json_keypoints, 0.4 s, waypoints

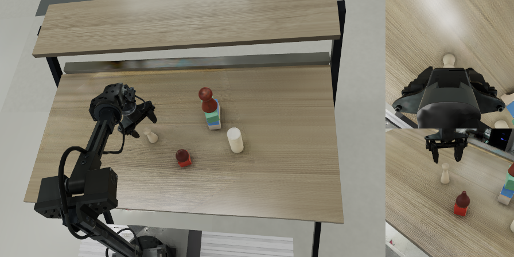R 304 54 84, 0 0 -100, 74 -67 0, 45. Camera -2 -249 766, 39 23 -89, 9 -97 -21
{"arm": {"points": [305.0, 54.0, 204.3, 280.5, 75.7, 84.4, 328.2, 32.1, 84.2]}}

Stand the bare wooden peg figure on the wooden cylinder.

{"arm": {"points": [303.3, 53.4, 174.7, 280.0, 75.8, 54.8, 327.0, 32.2, 54.6]}}
